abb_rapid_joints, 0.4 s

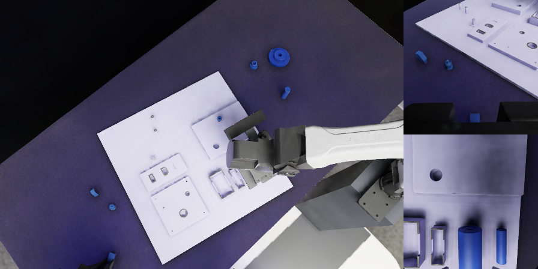R joints 43 106 75 -49 12 54, 253 -11 49, 26 -4 -96, -20 -98 -1, 54. L joints 42 130 91 -74 57 117, 349 399 22, 40 -77 -50, -88 -47 0, 9. Camera 236 198 880, 22 -20 -95, -68 -73 0
T_ROB_R: MoveAbsJ [43.4,105.8,74.5,-49.2,12.2,54.3], vmax, fine, tool0;
T_ROB_R: g_MoveTo 54.5;
T_ROB_L: MoveAbsJ [41.7,130.3,91.2,-73.9,57.1,116.6], vmax, fine, tool0;
T_ROB_L: g_MoveTo 9.3;

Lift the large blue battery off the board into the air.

T_ROB_R: MoveAbsJ [42.9,108.8,73.2,-45.5,11.7,53.1], vmax, fine, tool0;
T_ROB_R: g_MoveTo 54.1;
T_ROB_L: g_MoveTo 0.0;
